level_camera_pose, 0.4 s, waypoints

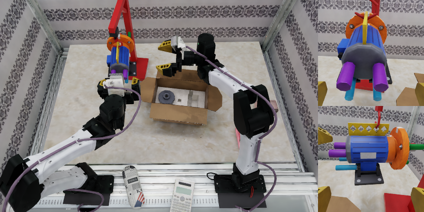R -9 674 598, -99 5 9, 9 -9 99, 85. L -156 681 493, -1 10 100, 100 -4 1, 92. Camera 956, -2 87 49, 100 2 0
R498669400401505509509491599085 L461670373499510600600496501092

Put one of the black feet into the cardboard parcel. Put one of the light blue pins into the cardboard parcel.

R484682403404529503501493600093 L462678370498507600597478504077
